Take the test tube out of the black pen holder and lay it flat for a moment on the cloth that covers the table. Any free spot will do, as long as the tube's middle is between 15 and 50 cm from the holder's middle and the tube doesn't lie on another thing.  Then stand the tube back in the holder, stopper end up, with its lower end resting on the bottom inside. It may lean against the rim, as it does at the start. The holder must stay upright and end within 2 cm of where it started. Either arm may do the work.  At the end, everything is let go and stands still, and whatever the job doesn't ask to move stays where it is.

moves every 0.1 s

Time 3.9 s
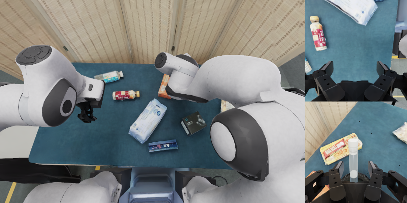C567 R556686366557578526543499410050e554567260 L439642299501600500494500400085e430559181

R502507507
R500503505
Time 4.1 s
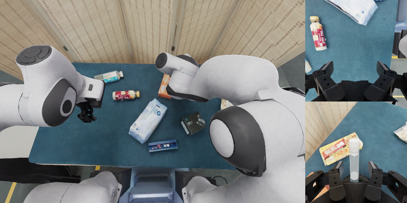C567 R557687367557578526543498410050e554568261 L439642299501600500494500400085e430559181

R499501503
R499500503
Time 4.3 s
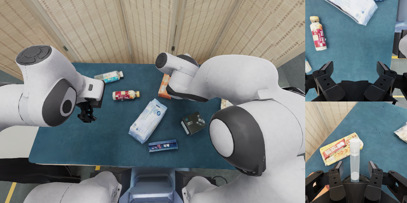C567 R557687367557578526543499410050e554568261 L439642299501600500494500400085e430559181

R499500502501500503460
R500500501501500502460
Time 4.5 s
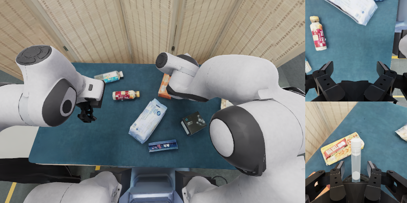C567 R556687368556578527543500410041e555568261 L439642299501600500494500400085e430559181

R501500500500500502460
R500500499500500501464
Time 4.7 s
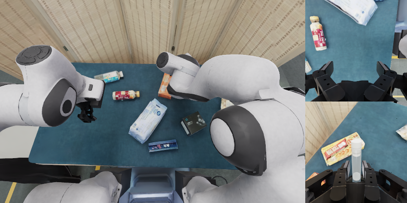C567 R557687368556578527543500410022e555568261 L439642299501600500494500400085e430559181

R499500499500500500474
R499500498499500500482
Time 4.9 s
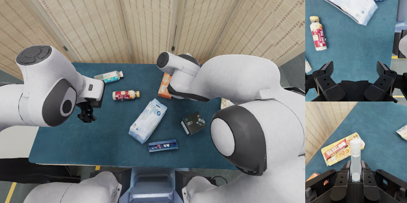C567 R557687368556579527543501410018e555568261 L439642299501600500494500400085e430559181

R498500498499500500482
R498500498499500500482
R498500498
R499500498
R499500498
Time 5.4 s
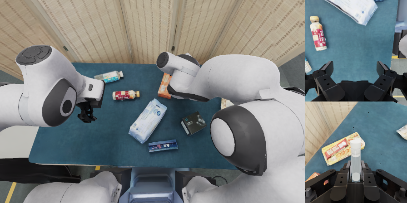C567 R556687368556579527543501410018e555568261 L439642299501600500494500400085e430559181

hold
R504492499
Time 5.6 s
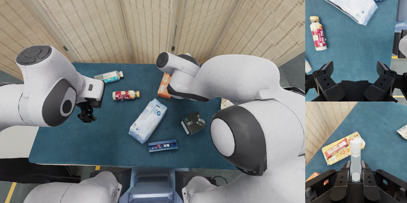C567 R556687368555579527543501410018e555568261 L439642299501600500494500400085e430559181

R507484501
R512469504
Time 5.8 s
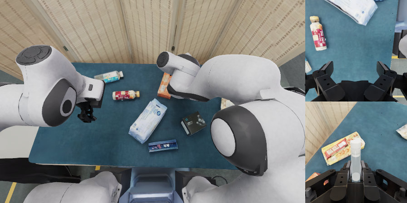C567 R556686368555579527543501410018e555568261 L439642299501600500494500400085e430559181

R517454507
R522440509
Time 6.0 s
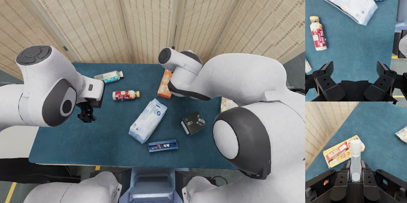C567 R558681370555579526543501410018e556567259 L439642299501600500494500400085e430559181

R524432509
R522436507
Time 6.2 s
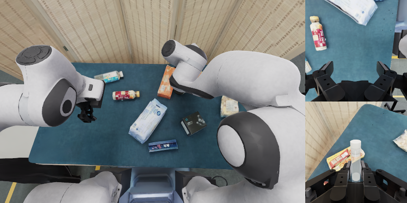C567 R561675371555579527543501410018e556565257 L439642299501600500494500400085e430559181

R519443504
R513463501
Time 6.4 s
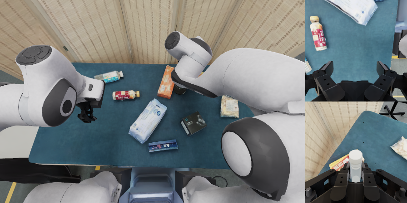C567 R564664373555579527543502410014e557562253 L439642299501600500494500400085e430559181

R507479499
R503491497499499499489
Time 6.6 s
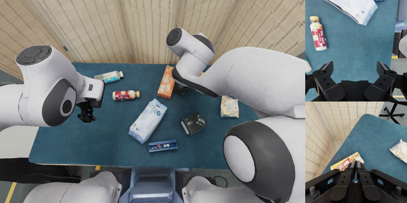C567 R565661373555579528543502410003e557561252 L439642299501600500494500400085e430559181

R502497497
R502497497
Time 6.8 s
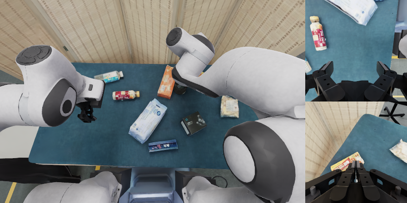C567 R565661373555579528543502410002e557561251 L439642299501600500494500400085e430559181

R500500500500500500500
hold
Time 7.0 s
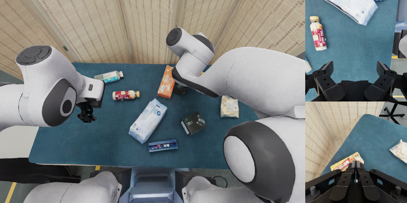C567 R565661373555579528543501410002e557561251 L439642299501600500494500400085e430559181

hold
hold
R493501496500500500514
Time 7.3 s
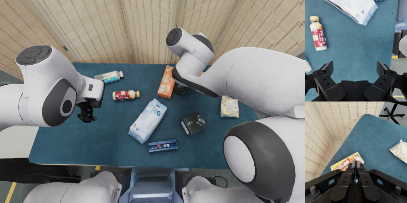C567 R565661373555579528543501410003e557561251 L439642299501600500494500400085e430559181

R485503492500500500513
R470506483500500500540
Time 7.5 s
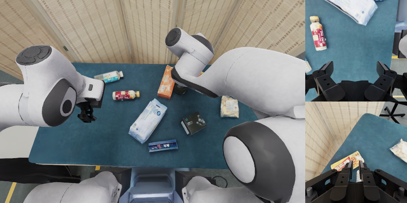C567 R563662372555579528544501410014e556561251 L439642299501600500494500400085e430559181

R457509475500500499532
R450516470500501499540
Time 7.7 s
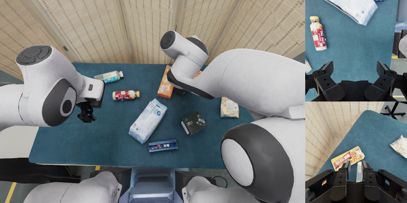C567 R559663371554579528545500411024e555561251 L439642299501600500494500400085e430559181

R449520467500502499540
R466523475501502499540
